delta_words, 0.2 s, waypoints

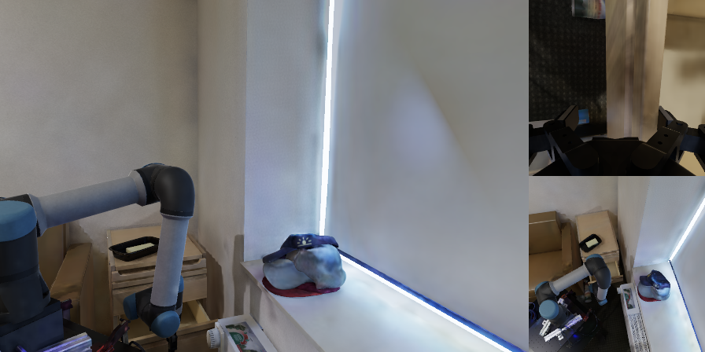R -339 783 1181, -14 95 28, -42 -31 85, 85. Camera 548, 0 13 99, 100 -2 0

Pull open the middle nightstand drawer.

R right 1 up 2 near 1 tipaway 0 close 1
